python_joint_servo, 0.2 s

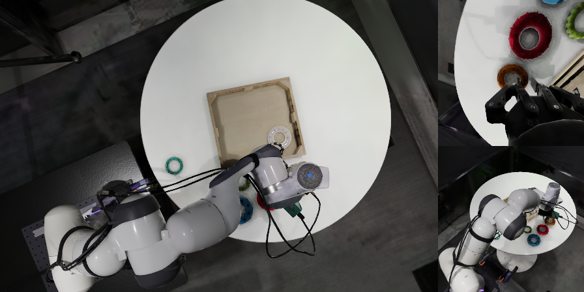R joints -11 39 5 -91 -9 131 -21, 699 -93 29, 1 -4 -100, -35 94 -5, 35. Camera 475 32 1387, 3 6 -100, 91 -40 0
arm.servo_j([-0.200, 0.685, 0.095, -1.589, -0.156, 2.289, -0.364])
arm.gripper.move(0.035)

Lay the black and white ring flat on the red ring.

arm.servo_j([-0.197, 0.679, 0.095, -1.597, -0.158, 2.292, -0.361])
